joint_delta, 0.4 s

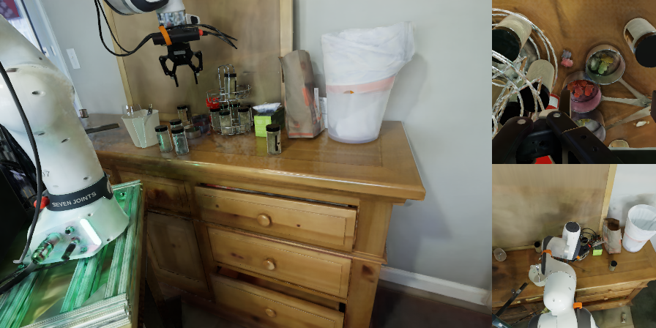R joints 9 -25 34 -141 23 127 -50, 314 343 219, 4 17 -98, -99 17 -1, 64. Camera 228 -595 325, 25 86 -44, 94 -32 -10

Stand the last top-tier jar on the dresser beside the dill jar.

R405698511771305344561500
